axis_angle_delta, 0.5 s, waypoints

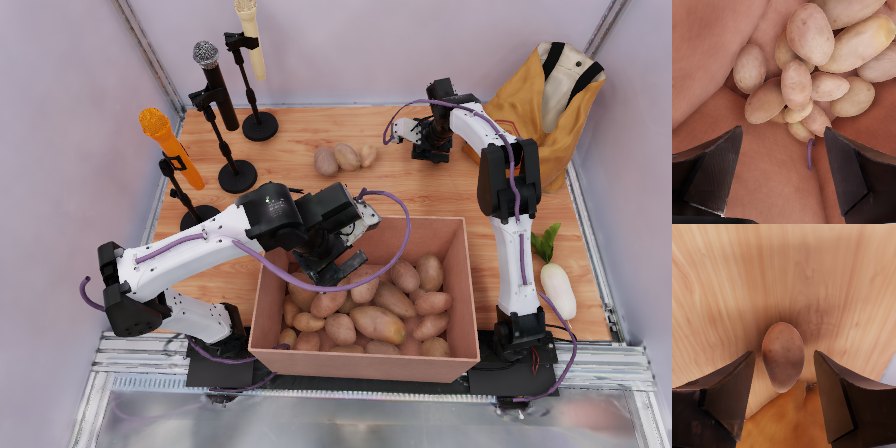R 533 -193 30, 30 20 -93, 95 -5 30, 60. L 103 89 220, 20 -27 -94, -82 -57 -1, 81. Camera -200 15 947, 48 6 -88, 3 -100 -5

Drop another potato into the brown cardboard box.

right position: -0.2 -0.1 -0.2; rotation: -0.56 0.83 -0.03 0.5; gripper: 0.5
left position: -0.2 0.0 2.0; rotation: -0.84 -0.17 0.52 2.0; gripper: 9.1
